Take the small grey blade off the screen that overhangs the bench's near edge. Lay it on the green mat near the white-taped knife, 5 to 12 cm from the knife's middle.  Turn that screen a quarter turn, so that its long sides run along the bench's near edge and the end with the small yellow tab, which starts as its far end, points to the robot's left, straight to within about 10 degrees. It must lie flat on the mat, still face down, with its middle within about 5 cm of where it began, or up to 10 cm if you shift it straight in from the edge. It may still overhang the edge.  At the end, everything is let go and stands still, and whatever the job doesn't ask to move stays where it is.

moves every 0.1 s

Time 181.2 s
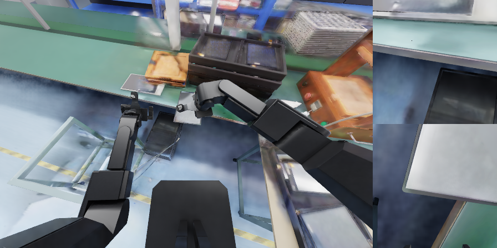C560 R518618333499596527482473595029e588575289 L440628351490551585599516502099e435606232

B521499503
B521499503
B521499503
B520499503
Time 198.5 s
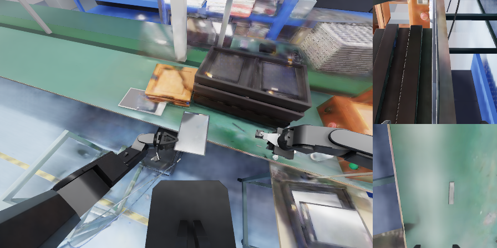C560 R591626294503598520535480591018e645540244 L492645307600501498499600500051e421595256

L514500496
L513499496
L512499497500502499460
L512499497500502499460
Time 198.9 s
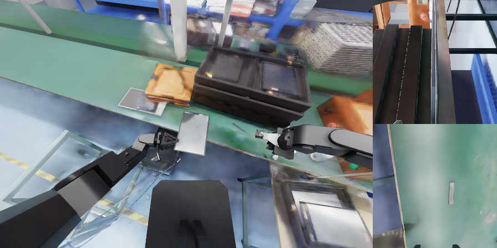C560 R591626294503598520535480591018e645540244 L492645306600501498499600500028e421595256

L512499497500501499462
L510498498500501498483
L506499498
L504499499
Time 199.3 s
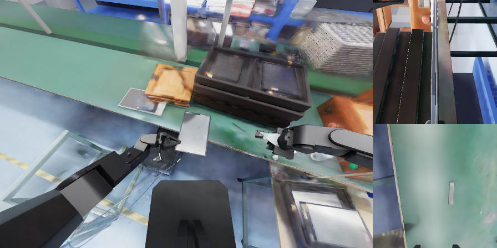C560 R591626294503598520535480591018e645540244 L495645306600500497500600500003e422596256

hold
L500497500
L499495500
L498493500
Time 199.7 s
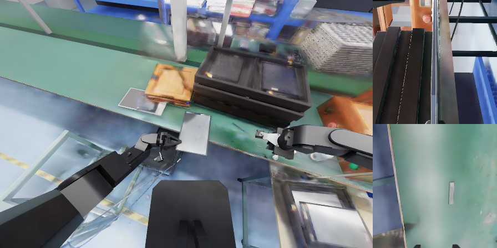C560 R591626294503598520535480591018e645540244 L496644307600499497501600499003e422596256

L496491499e486493501
L495493498e487493502
L490497498
L490496504
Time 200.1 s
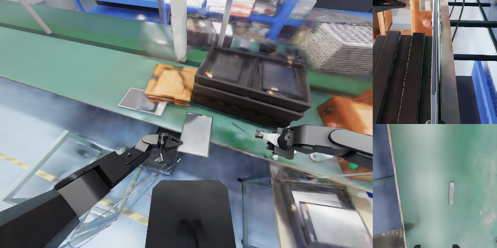C560 R591626294503598520535480591018e645540244 L497644304600500496500600498003e421595256

L491495505
L491495505
L493496504
L497497503
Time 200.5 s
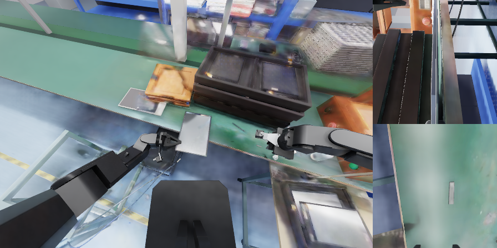C560 R591626294503598520535480591018e645540244 L495643305600500496500600499003e420594256

hold
hold
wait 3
L503500496500493500498
L506500493500485500498
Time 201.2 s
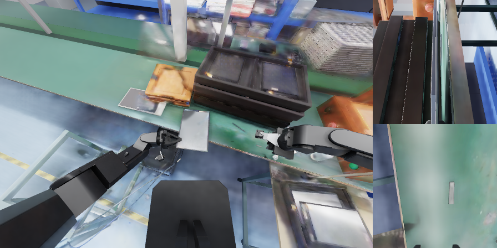C560 R591626294503598520535480591018e645540244 L496641309600500506500600501003e419595254

L509502481500484500498
L511507474498483500498
L513503479498483499498
L513497486500483499498
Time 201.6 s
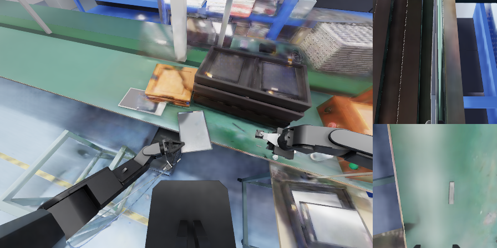C560 R591626294503598520535480591018e645540244 L500643304595501532499600500003e416597242

L514497488500483499498
L516498487500482498498
L519500487499482498498
L526498487499482497498
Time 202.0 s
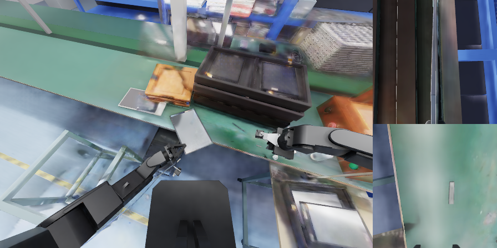C560 R591626294503598520535480591018e645540244 L502644302583503556496600500003e419600231

L528495489500482497498
L526496492499482496498
L525497493499482497498
L525498494499481498498
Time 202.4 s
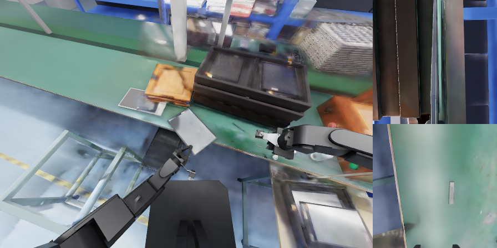C560 R591626294503598520535480591018e645540244 L510643301565501576497600501003e429605221

L523498496499480497498
L521498498499481497498
L523501498499481498498
L523506497498481499498
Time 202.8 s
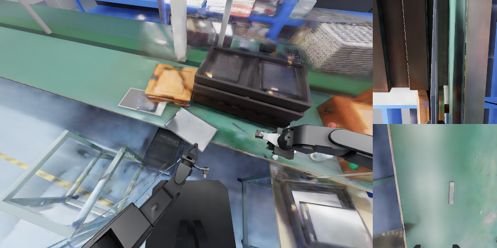C560 R591626294503598520535480591018e645540244 L515640303541498591499600503003e443608215

L522509497497483498498
L520510496497486499498
L514511495497491500498
L512509495497493500498e516501504
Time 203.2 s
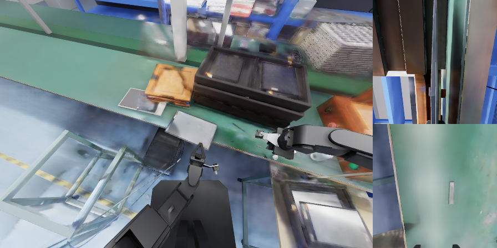C560 R591626294503598520535480591018e645540244 L519642304523499597500600502003e455609214

L511508496498493500498e513501507
L518506496498495500498
L517504499
L515504499
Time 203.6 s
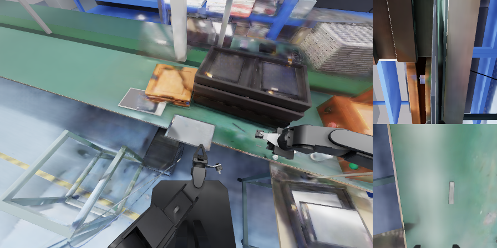C560 R591626294503598520535480591018e645540244 L521644303515500599500600500003e458610216

L509506498e501501512
L507506498e498501513
L509504496500503501498
L502506495
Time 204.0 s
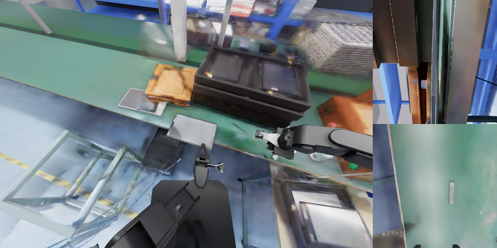C560 R591626294503598520535480591018e645540244 L523644304515499599501600501003e458610219

L501506496
L501506496
L502505496
L502504497
L501502498
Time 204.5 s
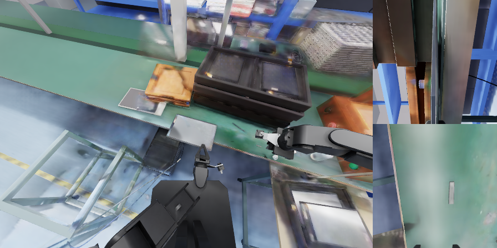C560 R591626294503598520535480591018e645540244 L523645303515500599501600500003e458610219

hold
hold
L500501499500501500532
L500501499500501500532
L500501499500500500524
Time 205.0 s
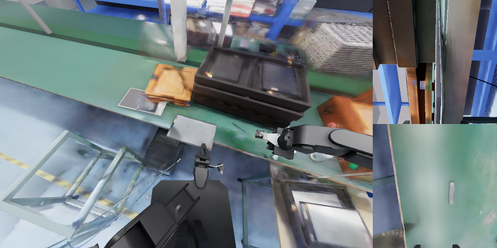C560 R591626294503598520535480591018e645540244 L523644303516499599501600500031e458610219

L499501500500500500505
hold
hold
L499502500
L494501489
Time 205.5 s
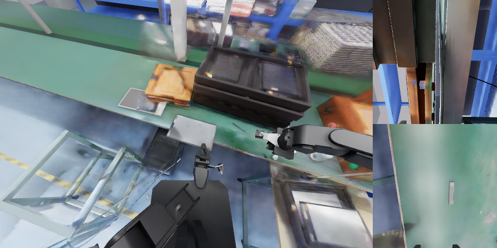C560 R591626294503598520535480591018e645540244 L523645303516499599501600501033e458610219

L490499477
L492499479
L495498476
L497492480
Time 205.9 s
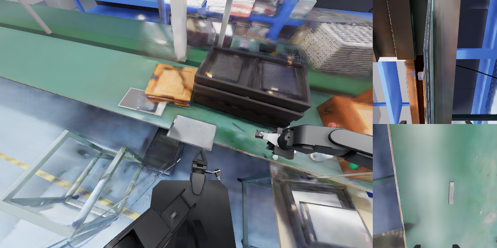C560 R591626294503598520535480591018e645540244 L520645297516500599499600501033e454609214

L495491479e486498487
L496496482e488498492
L496491481
L493484478
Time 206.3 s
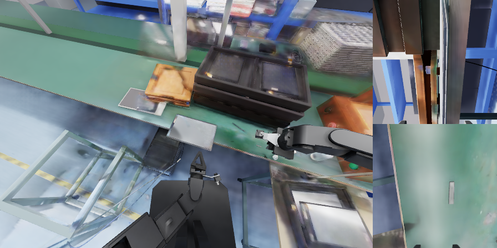C560 R591626294503598520535480591018e645540244 L517642291517499599499600501033e450609211

L496487479
L499494488
L502496497
L502495498
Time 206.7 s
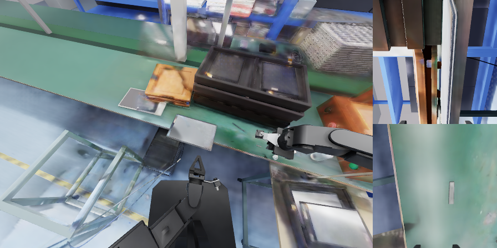C560 R591626294503598520535480591018e645540244 L516641287516500599500600500033e448608207

L502495499
L502496499
L502497499
L502498499
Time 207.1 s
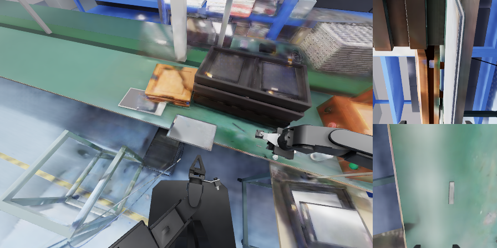C560 R591626294503598520535480591018e645540244 L516640287516499599500600501033e448608207

L502499499
L501500499
hold
L501500498
L501500498
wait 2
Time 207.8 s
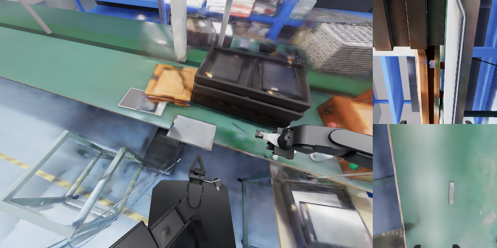C560 R591626294503598520535480591018e645540244 L517640287516499599500600501033e448608206

hold
hold
hold
hold
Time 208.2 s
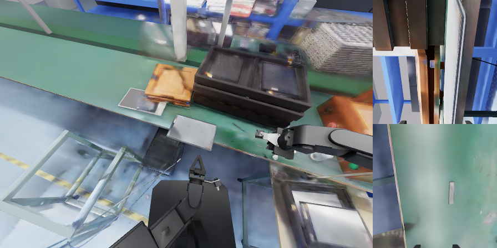C560 R591626294503598520535480591018e645540244 L517640287516499599500600501033e448608206

hold
hold
hold
hold
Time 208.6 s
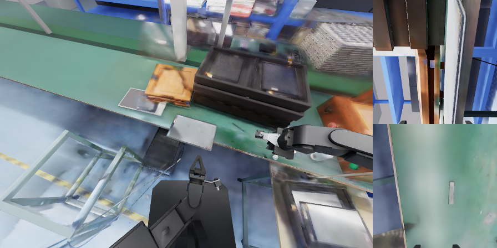C560 R591626294503598520535480591018e645540244 L517640287516499599500600501033e448608206

hold
hold
hold
hold
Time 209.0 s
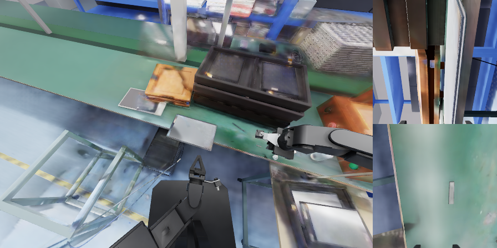C560 R591626294503598520535480591018e645540244 L517640287516499599500600501033e448608206

done
